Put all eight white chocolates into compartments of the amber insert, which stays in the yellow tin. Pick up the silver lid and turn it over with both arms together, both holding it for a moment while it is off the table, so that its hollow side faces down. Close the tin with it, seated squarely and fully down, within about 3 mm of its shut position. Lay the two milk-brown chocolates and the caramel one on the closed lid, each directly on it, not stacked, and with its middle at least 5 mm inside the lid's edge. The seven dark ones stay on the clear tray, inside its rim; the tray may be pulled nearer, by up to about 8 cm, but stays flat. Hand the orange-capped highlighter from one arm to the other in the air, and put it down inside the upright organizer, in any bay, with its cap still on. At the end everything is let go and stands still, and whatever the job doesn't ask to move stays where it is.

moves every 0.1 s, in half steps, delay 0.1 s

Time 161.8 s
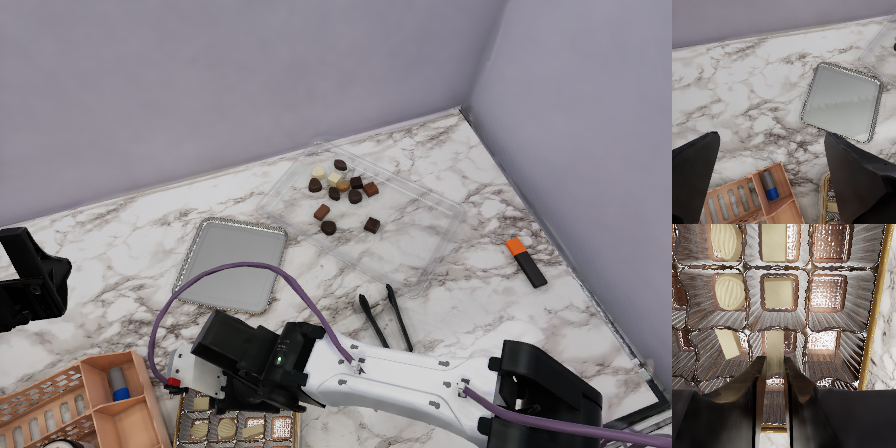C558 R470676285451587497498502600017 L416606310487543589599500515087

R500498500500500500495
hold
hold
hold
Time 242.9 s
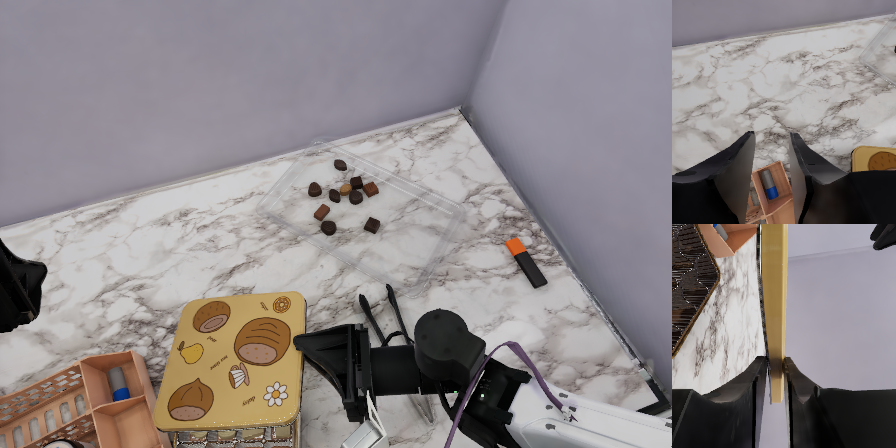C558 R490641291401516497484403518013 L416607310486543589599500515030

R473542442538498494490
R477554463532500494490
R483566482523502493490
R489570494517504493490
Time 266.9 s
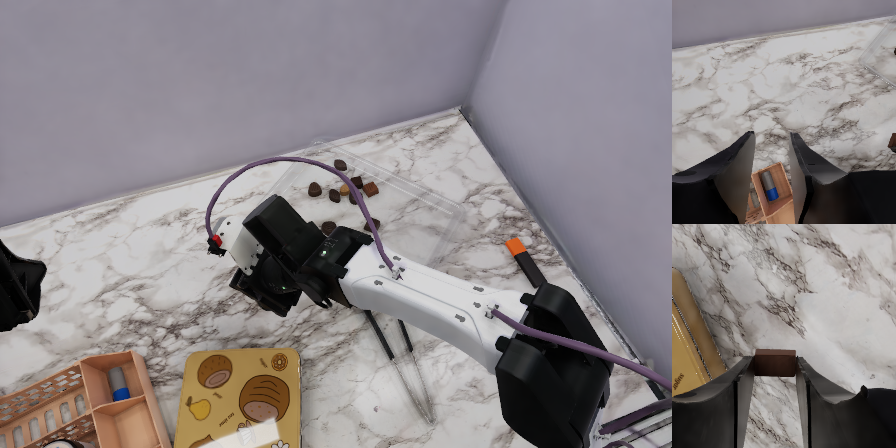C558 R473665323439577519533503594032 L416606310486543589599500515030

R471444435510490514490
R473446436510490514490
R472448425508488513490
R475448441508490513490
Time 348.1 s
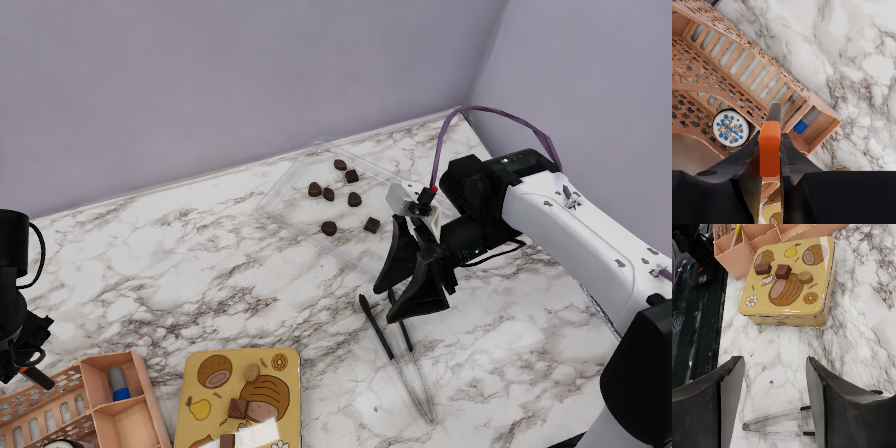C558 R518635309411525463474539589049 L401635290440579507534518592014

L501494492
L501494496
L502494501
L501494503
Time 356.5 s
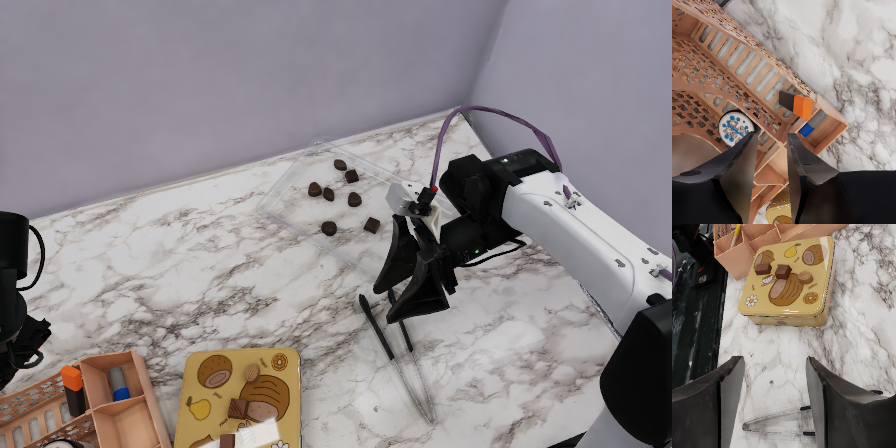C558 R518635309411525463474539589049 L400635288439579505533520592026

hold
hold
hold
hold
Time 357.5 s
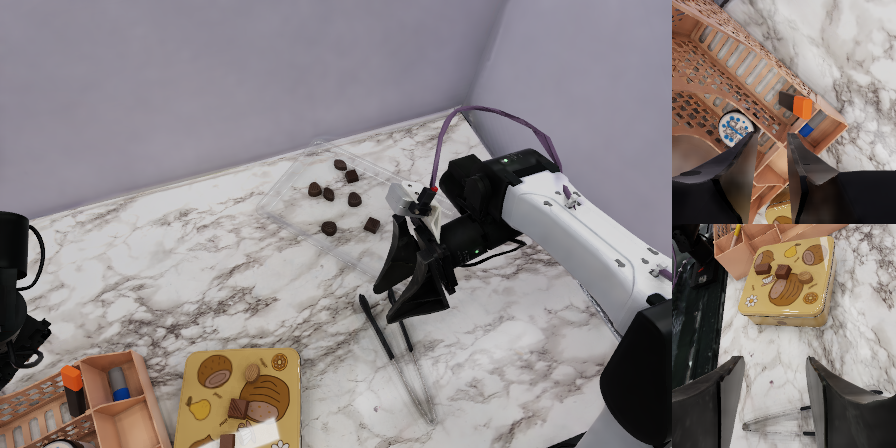C558 R518635309411525463474539589049 L400635289439579505533520592026

done
